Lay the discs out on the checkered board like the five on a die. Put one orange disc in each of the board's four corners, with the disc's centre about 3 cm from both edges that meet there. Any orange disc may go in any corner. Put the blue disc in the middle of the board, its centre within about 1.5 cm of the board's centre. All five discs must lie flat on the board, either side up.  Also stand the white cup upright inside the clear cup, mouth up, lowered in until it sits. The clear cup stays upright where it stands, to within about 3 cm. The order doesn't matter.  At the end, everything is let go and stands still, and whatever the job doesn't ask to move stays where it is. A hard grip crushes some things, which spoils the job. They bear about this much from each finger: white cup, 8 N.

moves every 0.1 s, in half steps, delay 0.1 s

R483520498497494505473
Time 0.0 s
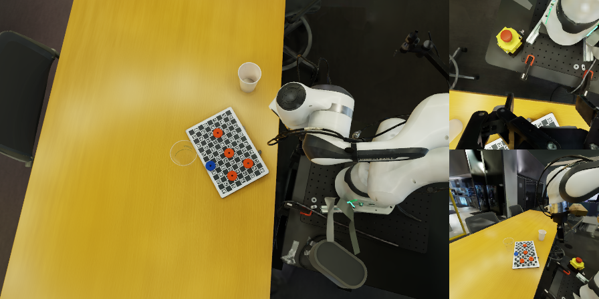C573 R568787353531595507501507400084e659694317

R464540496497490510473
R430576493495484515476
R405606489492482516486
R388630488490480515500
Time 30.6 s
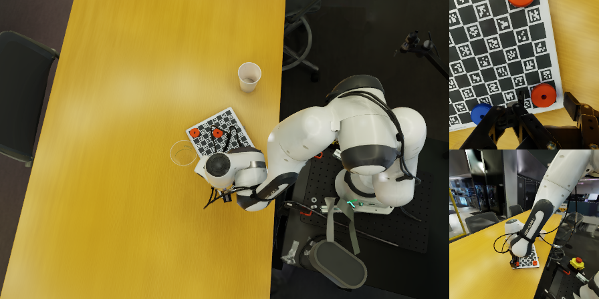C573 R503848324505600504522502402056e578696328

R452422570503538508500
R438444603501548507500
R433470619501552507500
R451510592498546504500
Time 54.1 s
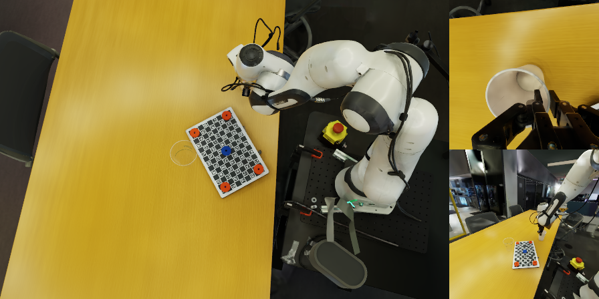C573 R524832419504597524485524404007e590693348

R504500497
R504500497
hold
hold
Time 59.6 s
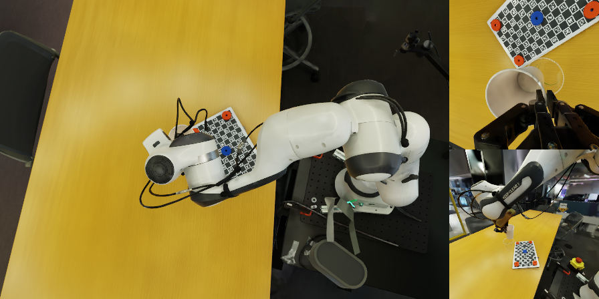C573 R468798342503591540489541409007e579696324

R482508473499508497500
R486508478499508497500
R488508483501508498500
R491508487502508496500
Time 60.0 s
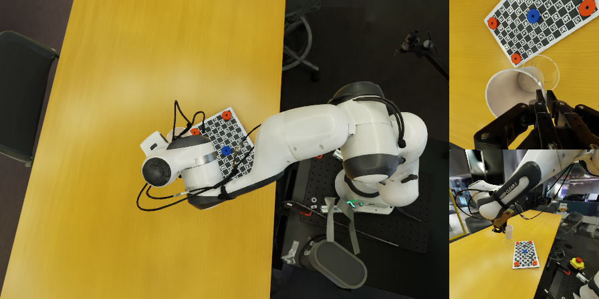C573 R467798340503592540489540409007e577696323

R492508489502508496500
R492508489502508496500
R492508489501508498500
R494508490501506498500
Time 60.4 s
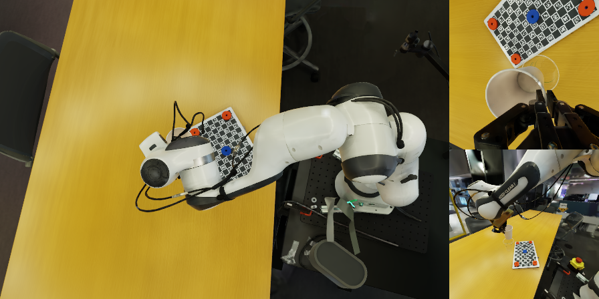C573 R466799340504591540488540409007e577697323

R495506493
R497502496
hold
hold
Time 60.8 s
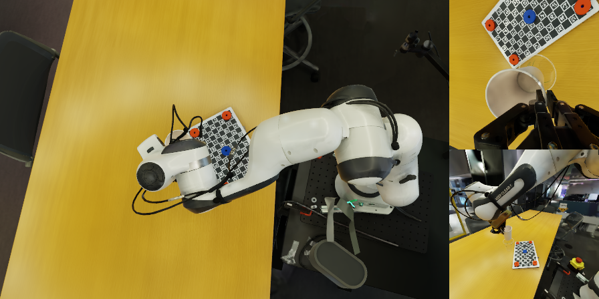C573 R465800338506591541486541410007e575698322

R504498502
hold
R504498502
R504498502
R504498502
R504498502
R504498502
R500512504496500498500
R496526509495500497500
R495540511494500495500
R492550512492498494500
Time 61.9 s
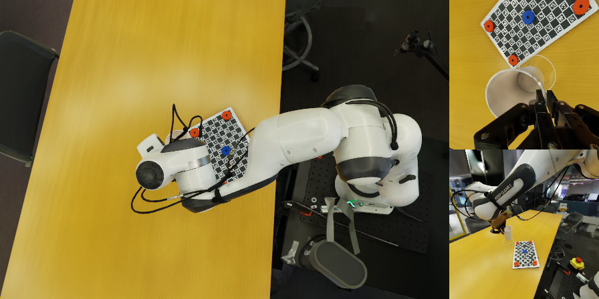C573 R466801339507592539485540410007e574699322

R488556510492496494500
R485556508491496496500
R479542506492496498500
R477538502494494499500
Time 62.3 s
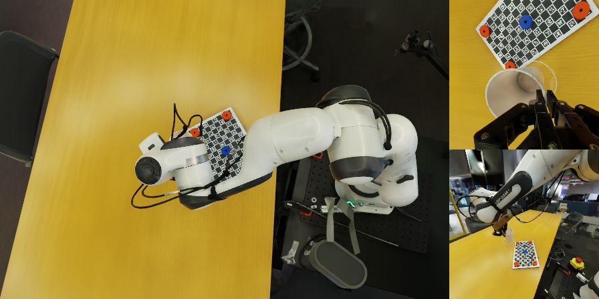C573 R467808340512592536485538409007e571701323

R476534499495494502500
R477532498496494503500
R479530498496494503500
R480528499496494503500
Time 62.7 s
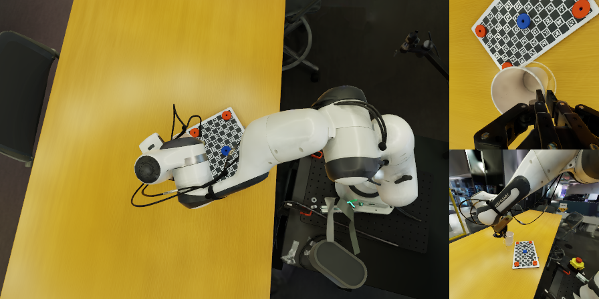C573 R467811340512593536486537408007e569702323

R485528499498494504500
R487528500498494504500
R489528499498494504500
R491524500498496504500
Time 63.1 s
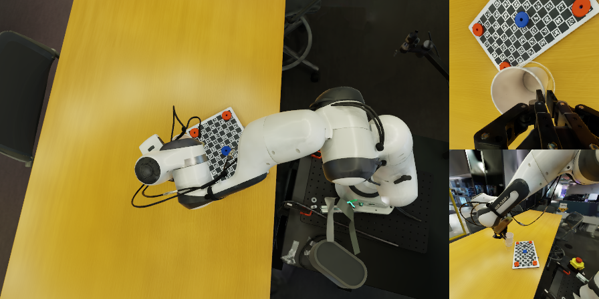C573 R467814340512593535486537408007e569703323

R491520500498496504500
R490514502498496504500
R488512501498496504500
R488512501498496504500
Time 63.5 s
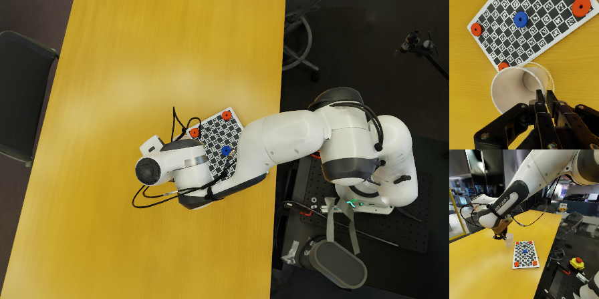C573 R467814340513593535486537408007e568703323

R488512501498496504500
R491512500
R495508502
R497504501
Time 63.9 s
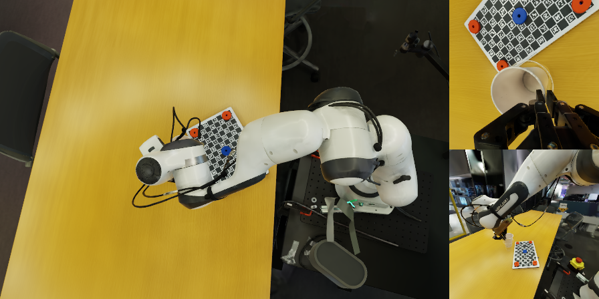C573 R465816340511593535486536408007e568704323

hold
hold
hold
hold
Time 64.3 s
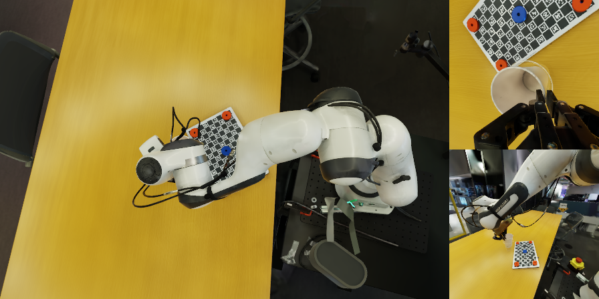C573 R465816340511593534487536407007e567704323

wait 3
R502504501
R500510500
R500512500
R500518500
R499522502
R499520502
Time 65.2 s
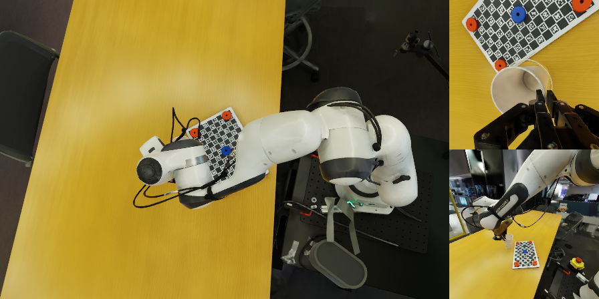C573 R465818340510593534488535407007e567704323

R499518502
R499518502
R497514501
R499512502
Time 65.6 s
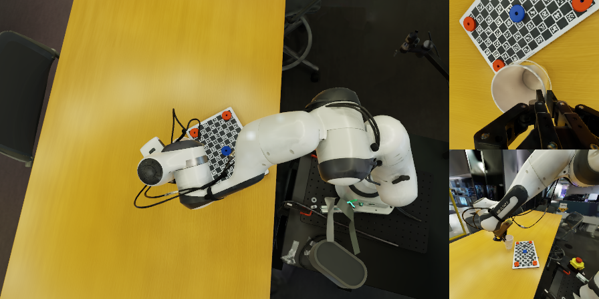C573 R465819340510593534488535407007e567704323

R499510502
R499510502
R501510503
R501508503
R501508503
R499506502
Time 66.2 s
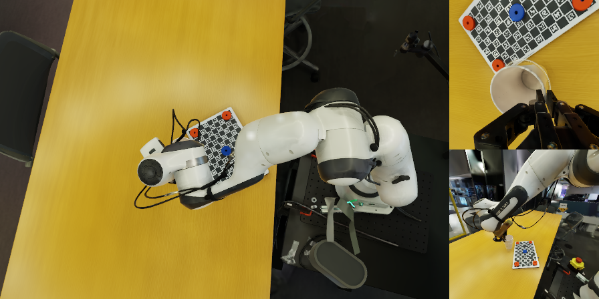C573 R465820340510593534488535407007e566705323

R499504502
hold
hold
hold
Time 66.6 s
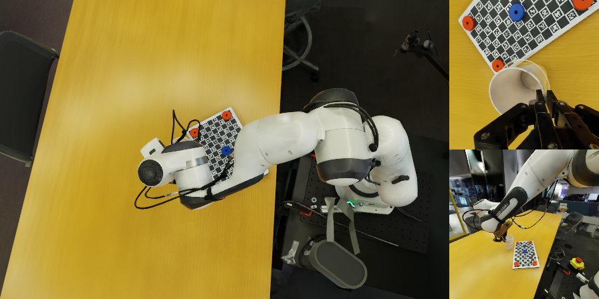C573 R465821340510593535488536407007e566705323

hold
R500500500497500501519
R500500500497500501519
R500498500497500501516
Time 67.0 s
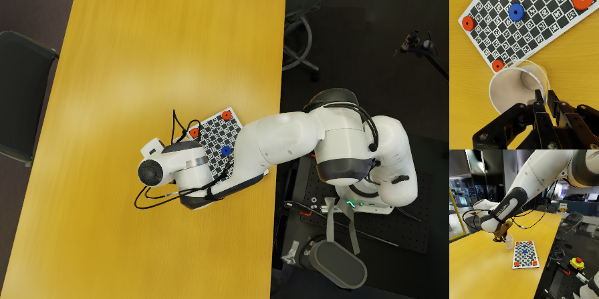C573 R465821340510593535487536407020e566705323

R501498498498500499506
R500496496
R500496496
R500496496
R500496496
R502496496
R501496498
R501496498
R500476496
R499458493
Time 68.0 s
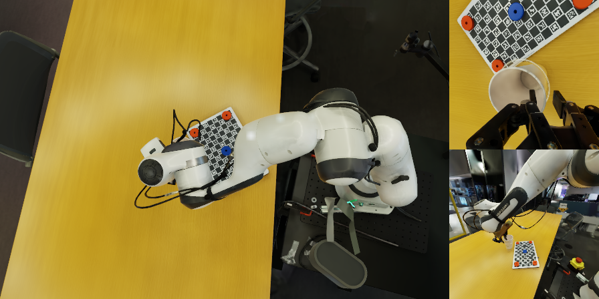C573 R465821340510593534487535407027e566705324

R500424487
R502400483
R502378479501498498540
R502368477501498498540
